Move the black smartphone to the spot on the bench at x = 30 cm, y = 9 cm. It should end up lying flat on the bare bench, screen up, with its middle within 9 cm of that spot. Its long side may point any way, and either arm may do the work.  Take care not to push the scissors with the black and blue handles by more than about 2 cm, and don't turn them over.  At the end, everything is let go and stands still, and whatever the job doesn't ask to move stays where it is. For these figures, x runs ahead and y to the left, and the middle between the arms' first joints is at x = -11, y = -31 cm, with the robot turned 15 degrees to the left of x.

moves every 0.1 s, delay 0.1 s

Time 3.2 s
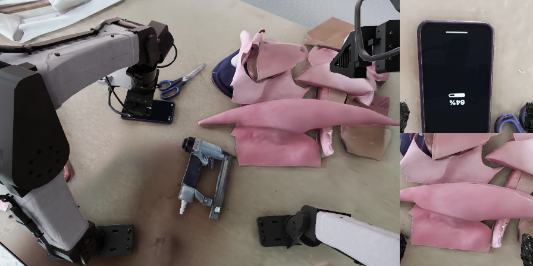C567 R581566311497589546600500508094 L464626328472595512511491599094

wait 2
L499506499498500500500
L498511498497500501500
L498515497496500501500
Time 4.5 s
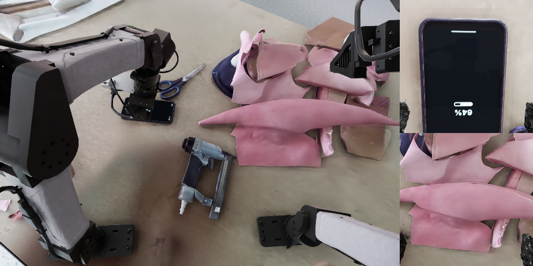C567 R581566311497589546600500508094 L464631327470595507511496599094

L498510500
L498506501
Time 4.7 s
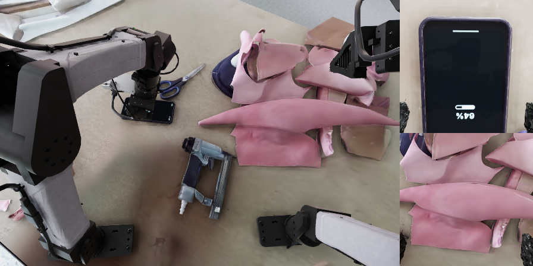C567 R581566311497589546600500508094 L464632326470595505511498599094

L498504502
L499504502
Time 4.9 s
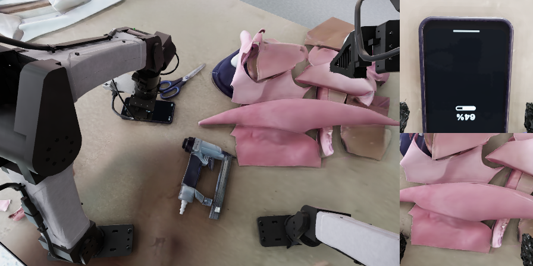C567 R581566311497589546600500508094 L464632327470595505511498599094

L499504502
L499504501
L500503502
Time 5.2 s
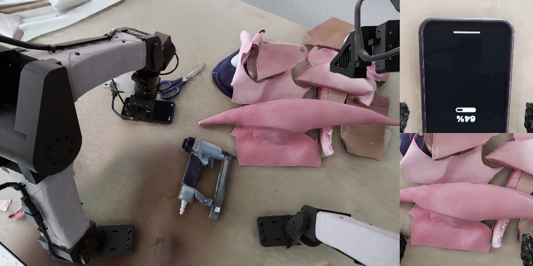C567 R581566311497589546600500508094 L463633326470595505511498599094

L501502501
L502502501
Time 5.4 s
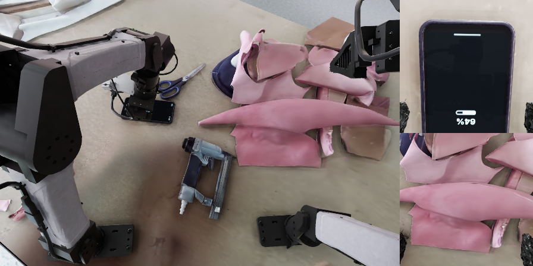C567 R581566311497589546600500508094 L463633327470595505510498599094

L502502501
L502502501
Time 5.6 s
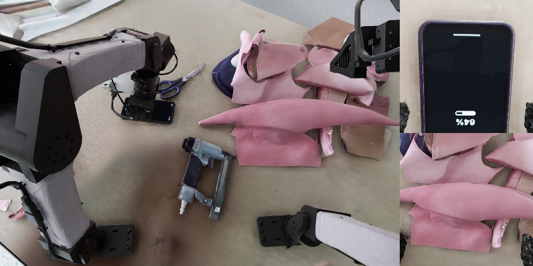C567 R581566311497589546600500508094 L463633327470595505510498599094

L501502500
L501502499
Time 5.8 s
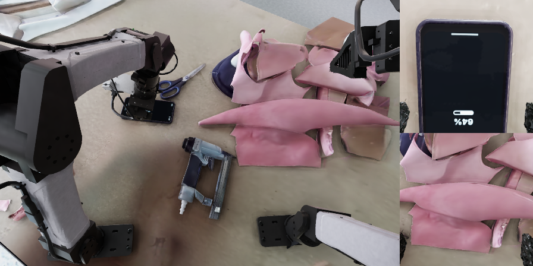C567 R581566311497589546600500508094 L463633327470595505510497599094

hold
hold
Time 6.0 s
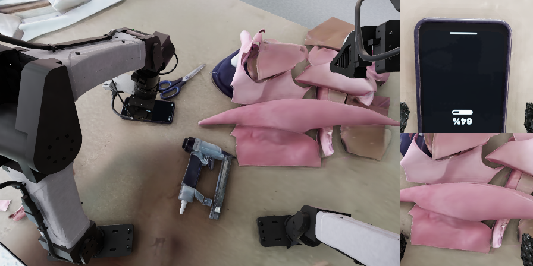C567 R581566311497589546600500508094 L463633327471595506510497599094

L500501498
L500501498
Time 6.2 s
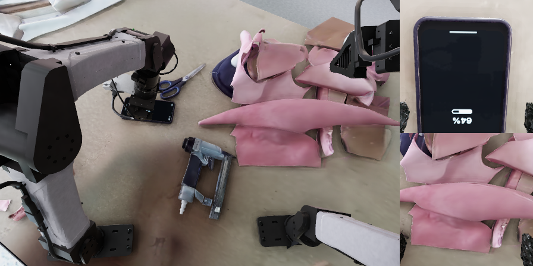C567 R581566311497589546600500508094 L464633327471595506510497599094

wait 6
L500503499
L501506499499500501500
L501507499
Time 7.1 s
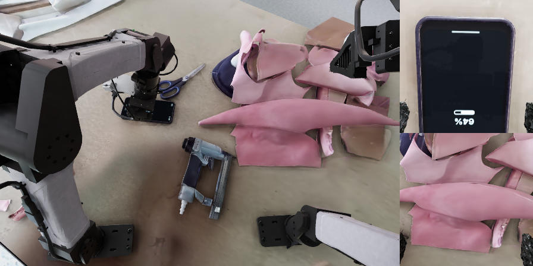C567 R581566311497589546600500508094 L463634327471595505510498599094

L502508500499500500500
L502508501499500500500
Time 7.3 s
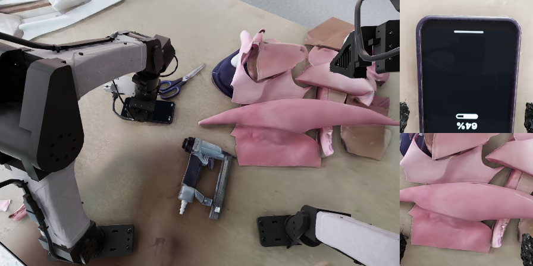C567 R581566311497589546600500508094 L463636326470595503510500599094

L502507501
L502506502499500500500
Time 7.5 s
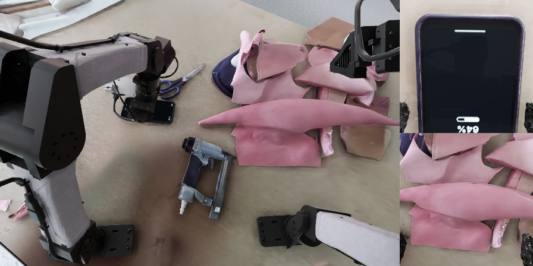C567 R581566311497589546600500508094 L463637326470595502510501599094

L502504502
L502502502
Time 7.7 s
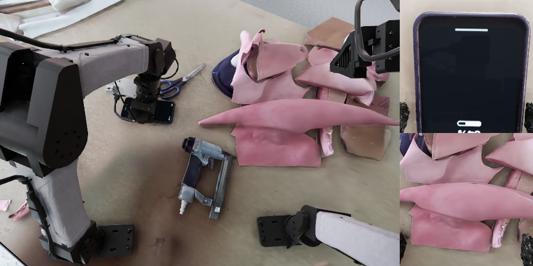C567 R581566311497589546600500508094 L463638326470595501510502599094

L502499503
L502499503
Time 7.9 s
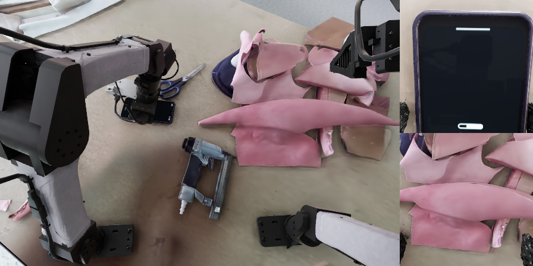C567 R581566311497589546600500508094 L463638326470595501510502599094

L502499503
L502499503
L502499503
L502499502
L502498502
L502498502
L502498502
L501498502
L501498502
L501498502
L501498502
hold
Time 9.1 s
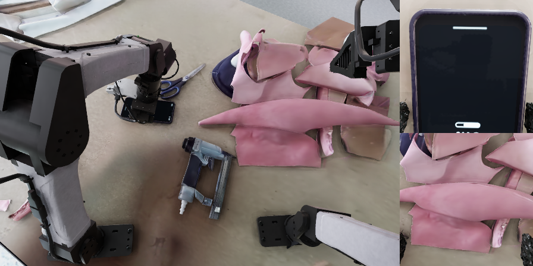C567 R581566311497589546600500508094 L464638326470595502510501599094

hold
hold
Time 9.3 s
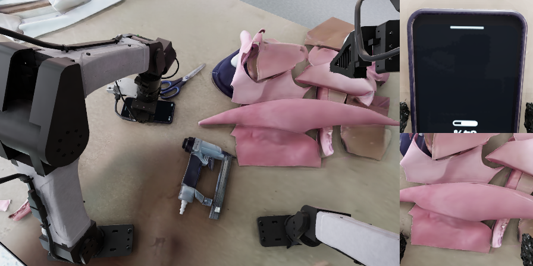C567 R581566311497589546600500508094 L464638327470595502510501600094

hold
L500500499499500500461
L500500499500500500461
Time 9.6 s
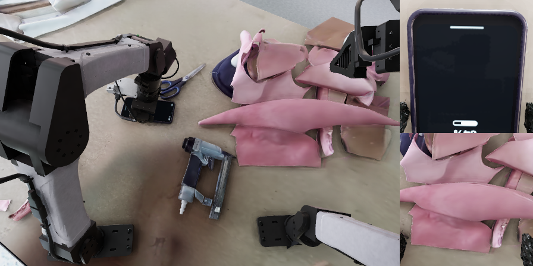C567 R581566311497589546600500508094 L464638327470595502510501599083

L500500499500500500473
L500501499500500500473
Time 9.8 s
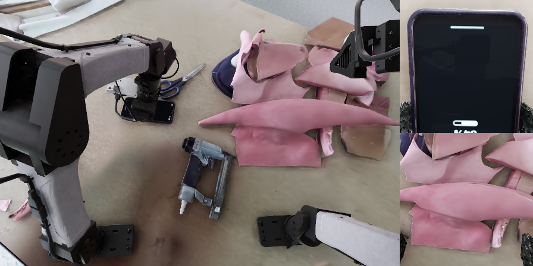C567 R581566311497589546600500508094 L464638327470595502510501599083

L500500499500500500473
L499493500501500500490
L499486500503500500490
L492473507506503499490
L485461513509505499490
L468454527510509500490
L453450540511512500490
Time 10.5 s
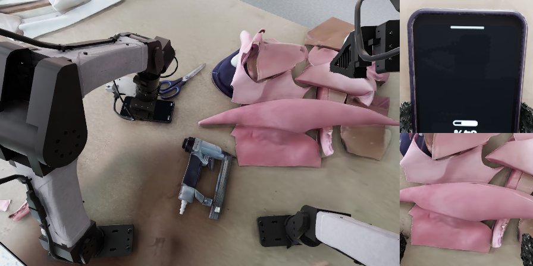C567 R581566311497589546600500508094 L461635328471596504513500599083

L442458551509516502490
L439466556507520503490
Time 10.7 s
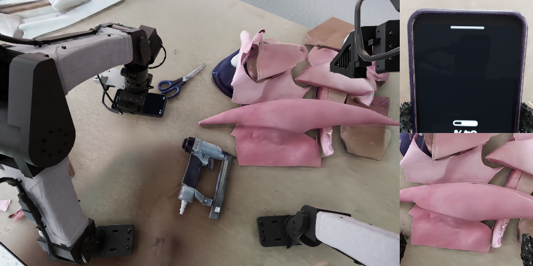C567 R581566311497589546600500508094 L452631334472596508517497599083

L442480556504522504490
L445497554500522504490
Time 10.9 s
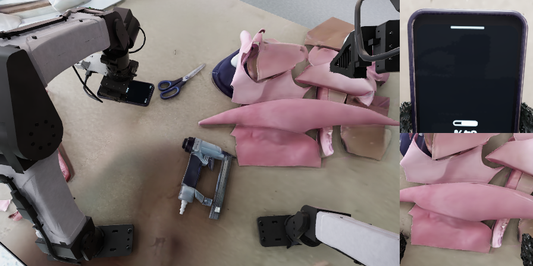C567 R581566311497589546600500508094 L442625343473595514524493597083

L457515542496518504490
L468522531496514502490
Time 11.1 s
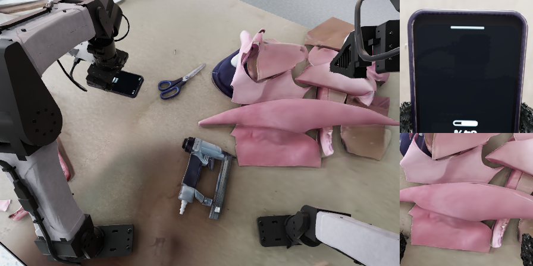C567 R581566311497589546600500508094 L433629351472595513531496595083

L482518519497510501490
L491511514499507501490
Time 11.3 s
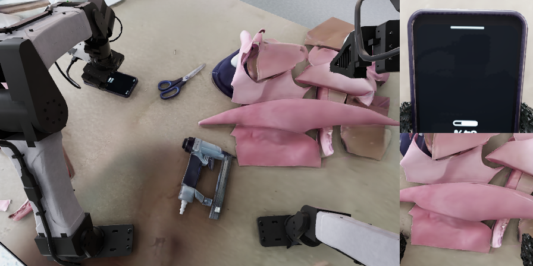C567 R581566311497589546600500508094 L430635353473596510536501593083

L495504513501505501490
L495501512502503501490
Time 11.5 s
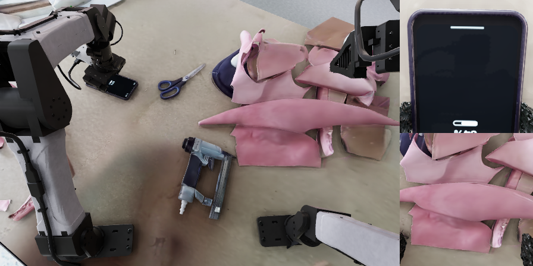C567 R581566311497589546600500508094 L430638353473596508538503592083

L495499510502502501490
L495500508
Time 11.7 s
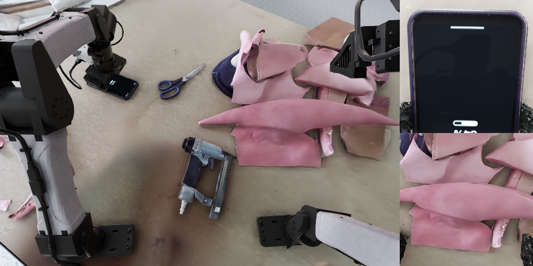C567 R581566311497589546600500508094 L430638354473596509539502592083

L495500506
L495500505
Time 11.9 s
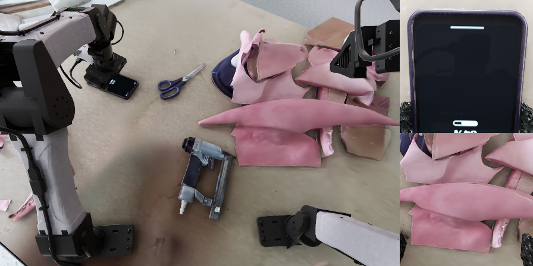C567 R581566311497589546600500508094 L430638355473596509539502592083

L495500505
L495500505
L495500505
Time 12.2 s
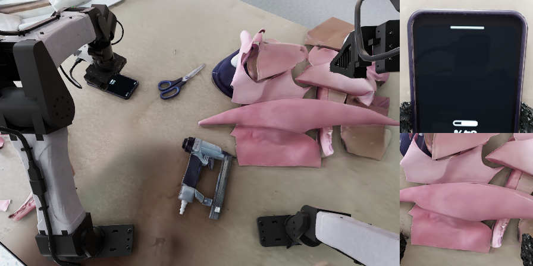C567 R581566311497589546600500508094 L430638355473596509539502592083

L495500504
L496500503
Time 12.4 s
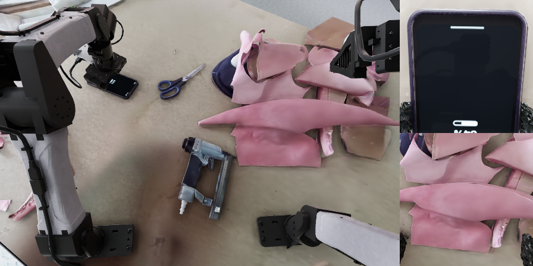C567 R581566311497589546600500508094 L430638355473596510540502592083

L497500502
L498499502
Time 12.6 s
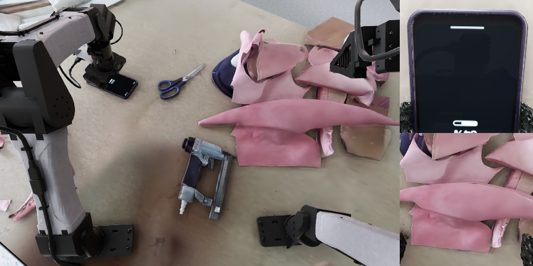C567 R581566311497589546600500508094 L429638355473596510540502592083

hold
hold
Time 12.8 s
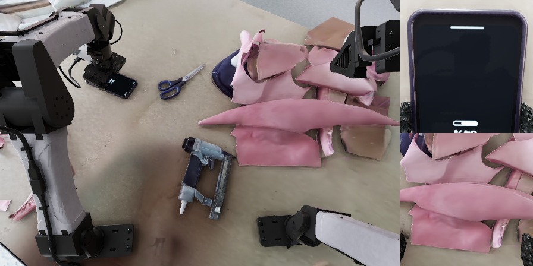C567 R581566311497589546600500508094 L429638356473596510540502592083

hold
L500499500500500500514
L500498500501500500512
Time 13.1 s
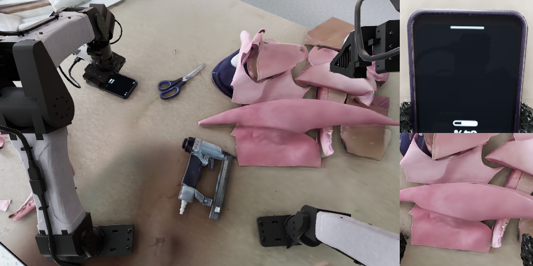C567 R581566311497589546600500508094 L429638356473596510540502592084

L500497500501500500510
L501496499
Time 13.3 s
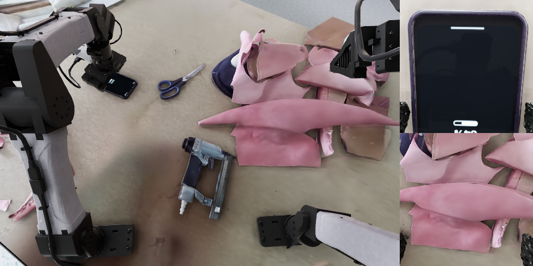C567 R581566311497589546600500508094 L429638356473596510540502592093

L503490498502500500500
L505484497
L508472496505500500500
L512460494507500500500
L514450494509500500500
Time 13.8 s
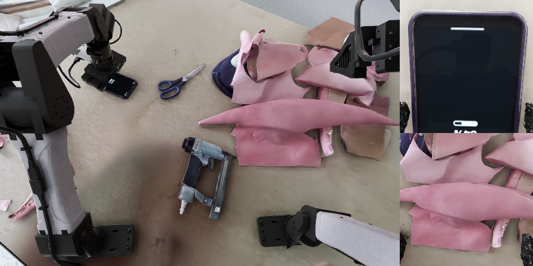C567 R581566311497589546600500508094 L429636355473596511540501592093

L515445494510500501500
L516454493508499501500
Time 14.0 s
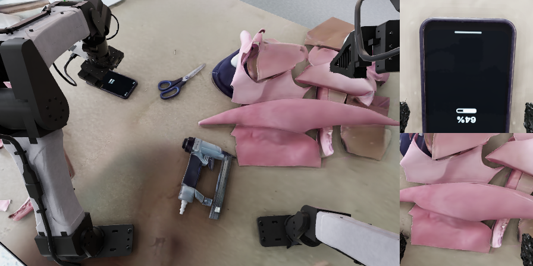C567 R581566311497589546600500508094 L429631356473595515540497592093

L515466490505499501500
L511480488
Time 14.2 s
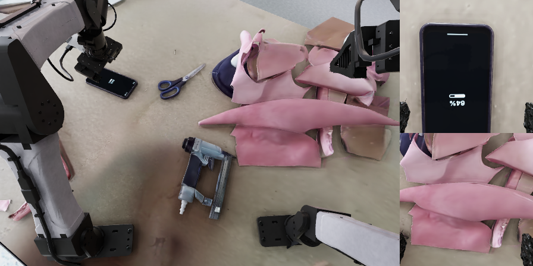C567 R581566311497589546600500508094 L431624357473594520541492591093

L507487487
L505488487
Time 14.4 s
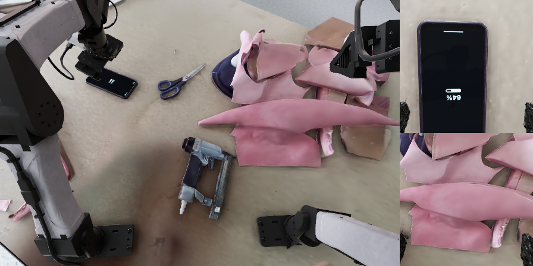C567 R581566311497589546600500508094 L432624357473594521540491591093

L505487487
L505487487
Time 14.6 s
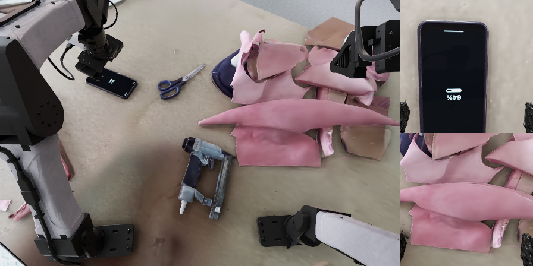C567 R581566311497589546600500508094 L432624357473594521540491591093

L505487487
L505487490
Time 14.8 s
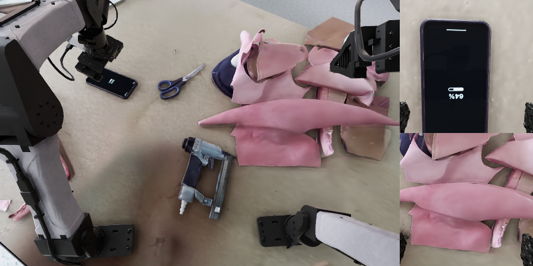C567 R581566311497589546600500508094 L432623355473594520540492591093

L503490494
L501496496
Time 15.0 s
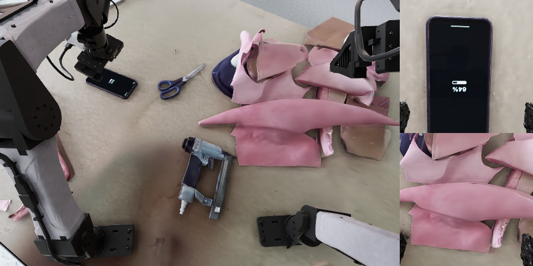C567 R581566311497589546600500508094 L433620355472594521540491591093

L499502497
L499504499
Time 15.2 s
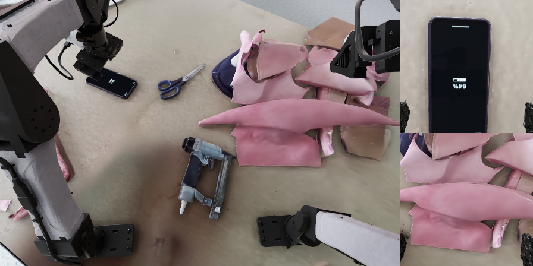C567 R581566311497589546600500508094 L433620354472594521539491592093

L499502500
L500502501
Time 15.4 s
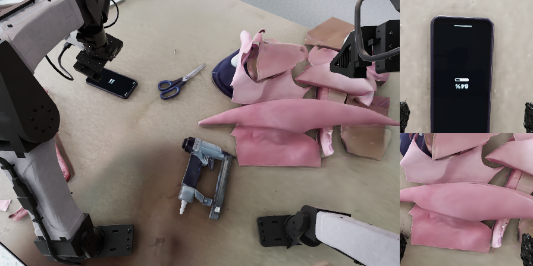C567 R581566311497589546600500508094 L433620354472594521539492592093

L500502501
L500502501
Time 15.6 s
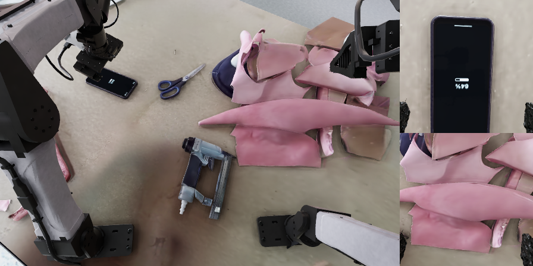C567 R581566311497589546600500508094 L433620354472594521539492592093

hold
L500502501
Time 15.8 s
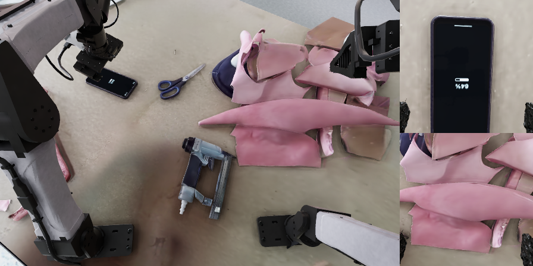C567 R581566311497589546600500508094 L433620354472594521539492592093

hold
hold
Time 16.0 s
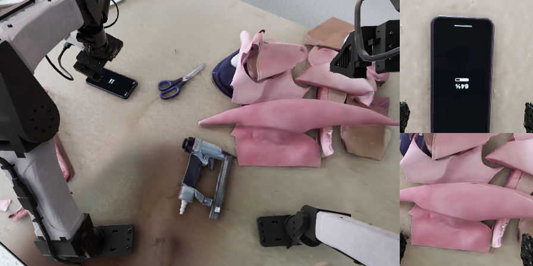C567 R581566311497589546600500508094 L433620354472594521539492592093

hold
hold
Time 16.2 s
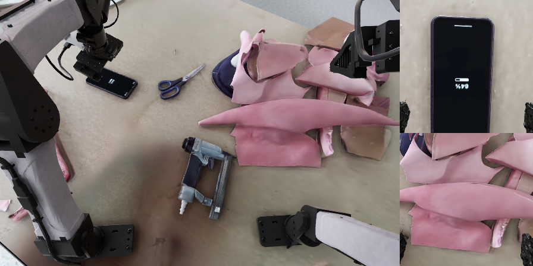C567 R581566311497589546600500508094 L433620354472594521539492592093

hold
hold
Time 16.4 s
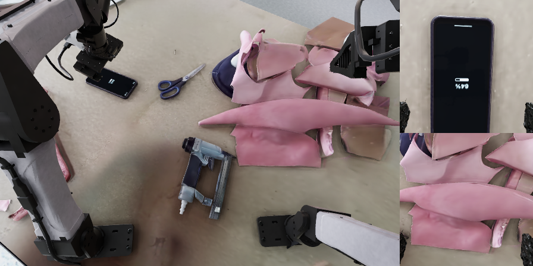C567 R581566311497589546600500508094 L433620354472594521539492592093

hold
hold
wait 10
done
